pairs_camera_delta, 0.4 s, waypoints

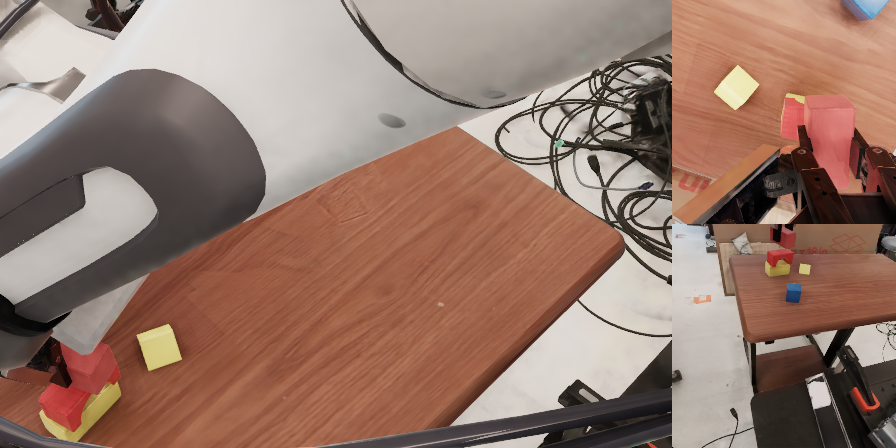R -202 99 718, 0 64 77, -39 71 -59, 30. Camera 713, 0 -64 -77

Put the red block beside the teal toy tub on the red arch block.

position x=-3 y=+8 z=+13 rotation rx=+0.0 ry=-0.2 rz=-0.3 grip=-30
